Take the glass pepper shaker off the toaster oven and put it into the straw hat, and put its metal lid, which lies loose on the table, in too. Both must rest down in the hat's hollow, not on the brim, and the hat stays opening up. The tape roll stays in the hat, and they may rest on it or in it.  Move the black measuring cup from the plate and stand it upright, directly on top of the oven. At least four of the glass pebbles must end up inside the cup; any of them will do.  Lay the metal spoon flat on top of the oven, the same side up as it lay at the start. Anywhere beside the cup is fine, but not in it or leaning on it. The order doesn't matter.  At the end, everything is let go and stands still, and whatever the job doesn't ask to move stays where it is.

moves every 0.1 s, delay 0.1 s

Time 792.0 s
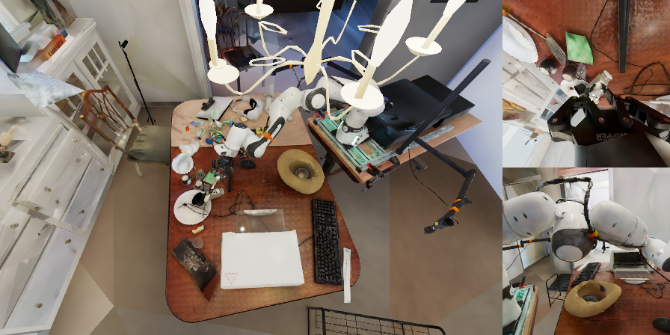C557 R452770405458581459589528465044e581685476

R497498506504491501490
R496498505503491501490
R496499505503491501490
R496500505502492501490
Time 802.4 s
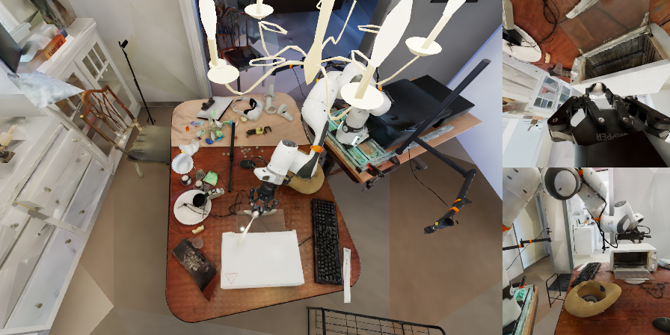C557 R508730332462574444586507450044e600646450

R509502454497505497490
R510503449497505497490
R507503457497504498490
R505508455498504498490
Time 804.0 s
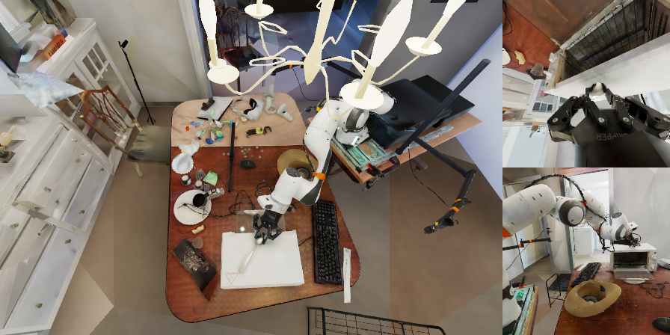C557 R510744308462573443582499443044e602670432

R499510488
R499509488
R500506489
R500503489
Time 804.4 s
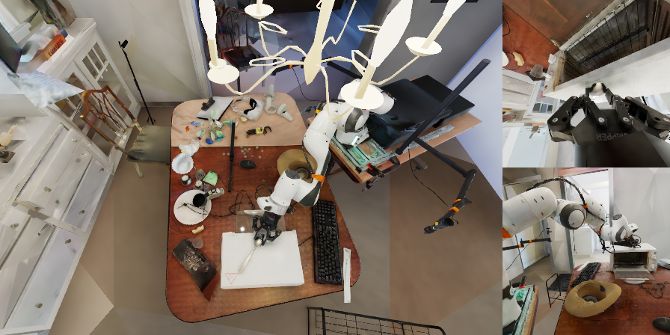C557 R510746307462573443582499443044e602672431

R501501490
R501501490
R502501491
R502501491
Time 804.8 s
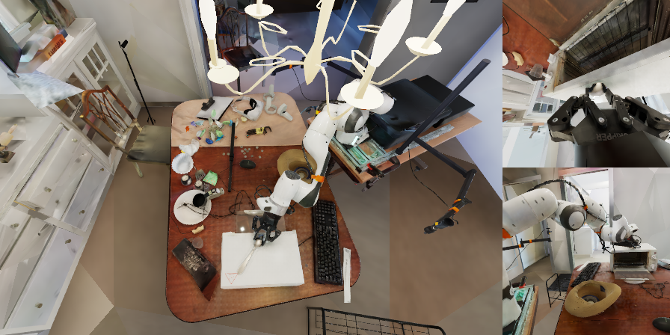C557 R509747307462572443582499443044e602673431

R501501492
R500500494
R498499497
R497498500
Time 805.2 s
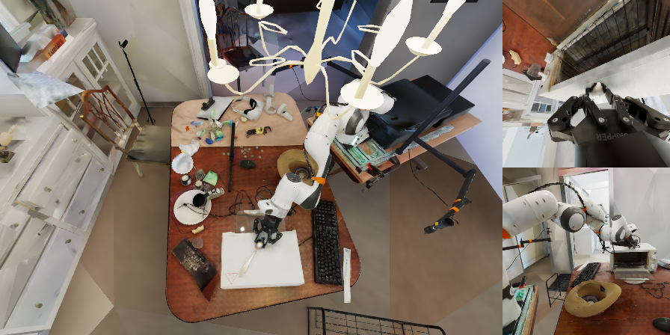C557 R511747304462573443583500444044e603675429

R497498501
R498498501
R499498501
R500498500
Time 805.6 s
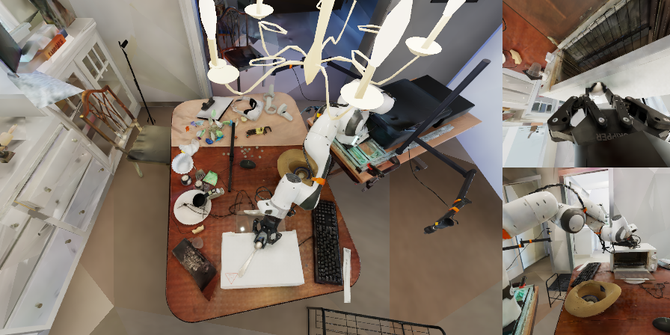C557 R510747304461573444583500444044e603676429

hold
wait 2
R501499501500500499514
R501499501500500499513
R501499501500500499513
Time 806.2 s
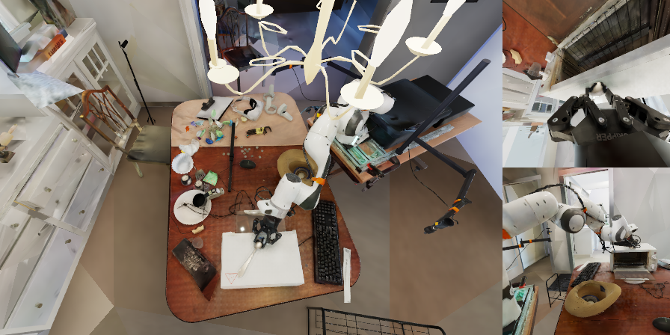C557 R510747304461573443583500444047e603676429

R501499501500500499506
hold
hold
hold
hold
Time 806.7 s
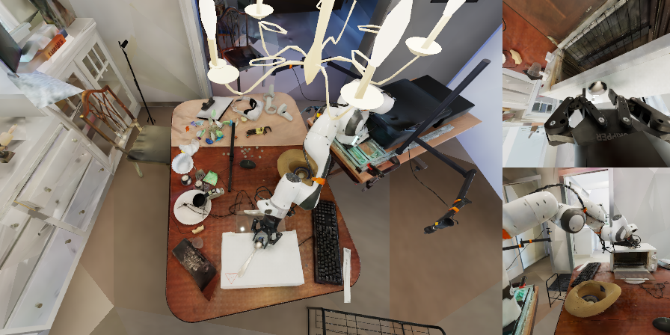C557 R510747304461573443582500443057e603676429

hold
hold
hold
R502489503
R504478505
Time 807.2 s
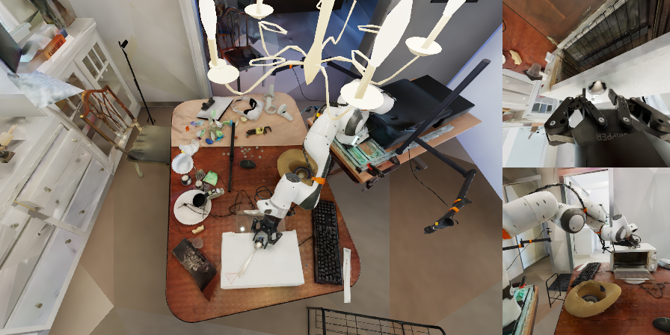C557 R510747304462573443582499443057e603675429

R509464514503497504500
R515454523506495508500
R512461533507493510500
R507472542509493512500
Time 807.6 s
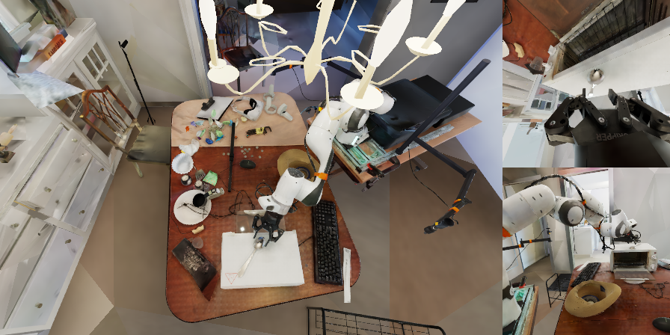C557 R511737305461572443584503446057e603667431

R496493550509492513495
R488508553509492514495
R484516550508492513500
R482518546508491514500
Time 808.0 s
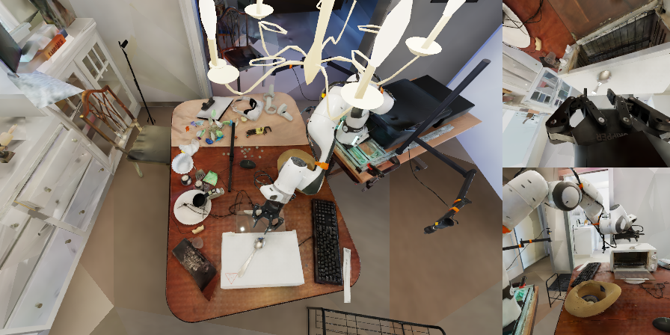C557 R509732318456572447587518453052e604655437

R482516542507490514500
R482513540507490515500
R488508529505492511500
R488507529505492511495
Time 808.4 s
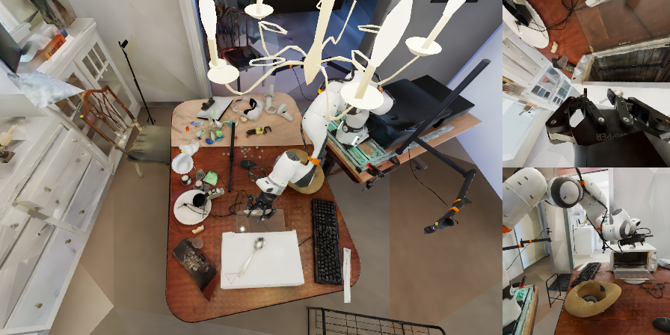C557 R502738331452571449587532462052e601653442

R487507529506491512495
R483509534507491514500
R487507527505493511500
R487508528505492511500
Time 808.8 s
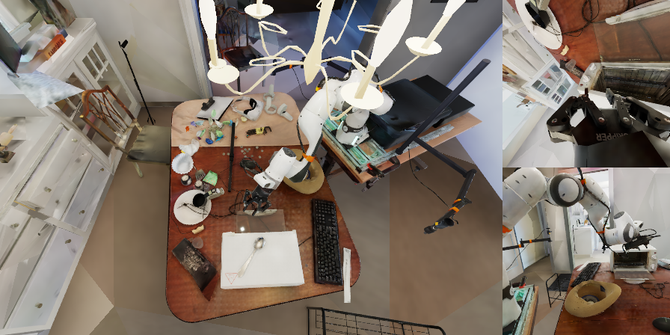C557 R496742341448570450586543471047e599653445

R486508528505491512500
R483510532506490514500
R488508524504492511500
R487510524504491511495
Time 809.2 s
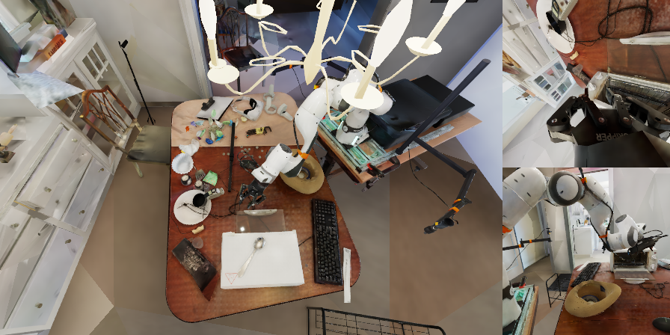C557 R490744351444567451582553480047e597653447

R486512524505490512495
R483515528505489513500
R487513520504491510500
R486515520504490511500
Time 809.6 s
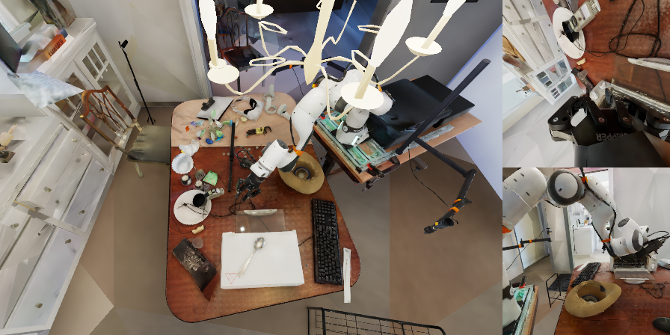C557 R485747362441565452577562489042e596654450

R485515521504489512500
R481515525505488514500
R485513517503490511500
R483514517504490511495
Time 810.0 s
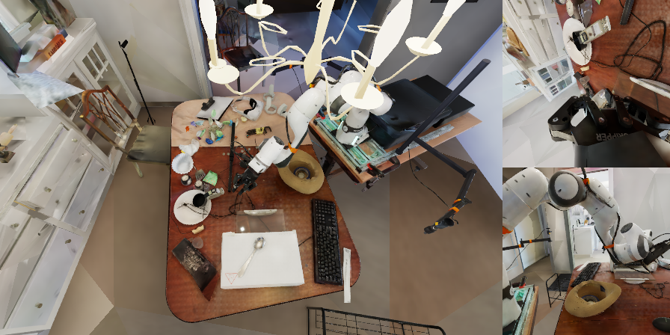C557 R480751372438562452572570499042e593657452

R482514517504489512495
R479515521505488514500
R483512514503490512500
R483514515504489512500
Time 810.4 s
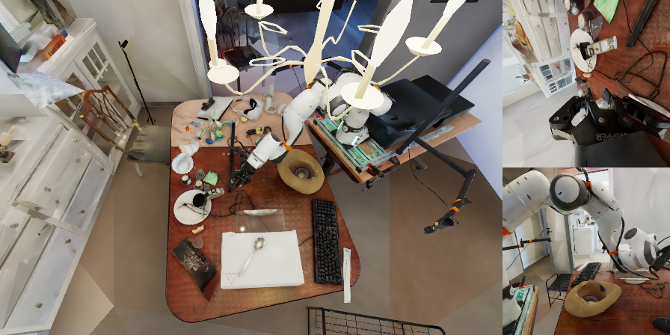C557 R474754383435559452563577509037e590662455

R482515516504488513500e485535514
R480516520505487514500
R484513513503489512500
R482515513503489512500
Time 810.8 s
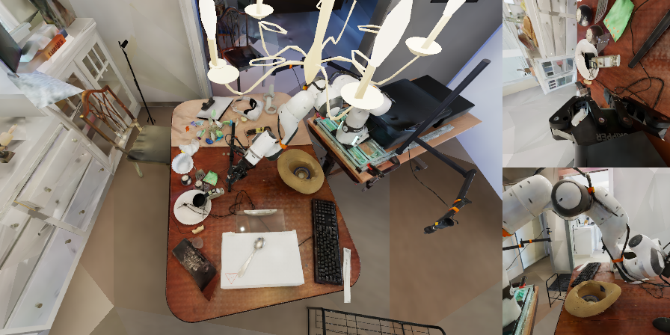C557 R468758393433556451554582519037e587667459

R481517512504488513500
R481517510504488512500e486548527
R479520502502490510495e486558530
R479521493499492507495
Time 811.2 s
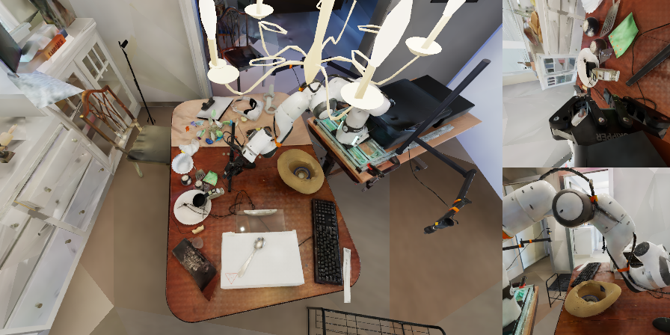C557 R463762399432554450546584528036e584674464

R478521489498495506500
R478518488497497505500
R483514490497498504500
R485512491496500503500
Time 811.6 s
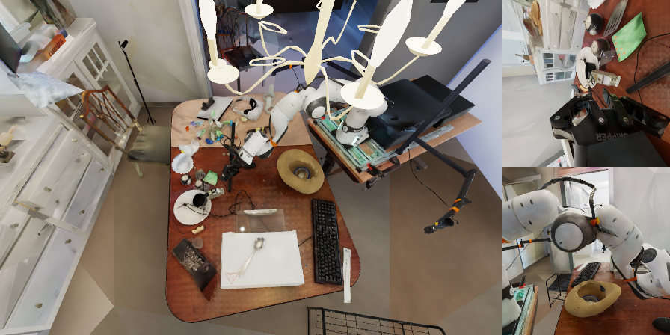C557 R459767397434553447541585533032e581687474

R485512494496501503500
R488513494497500503500
R490515495497500502500
R492517497497500502500
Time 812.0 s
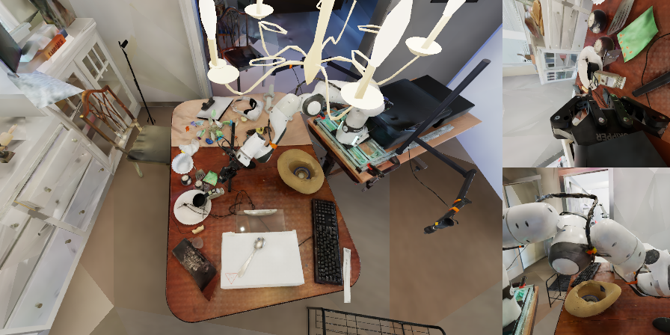C557 R456767395433551446541586532032e581695479

R492518499498501501500
R492517501
R494515502
R495512503498502501500
